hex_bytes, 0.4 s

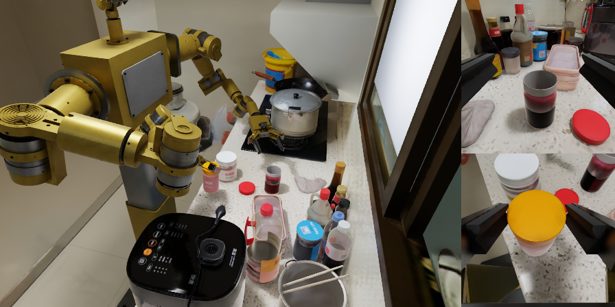R -77 710 946, 44 71 54, 78 0 -63, 64. L 171 703 1042, 21 17 -96, -98 1 -21, 89. Camera 873, 0 56 83, 100 0 0

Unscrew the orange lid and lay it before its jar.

87A90F8217158078EEBE7800800800800800800000
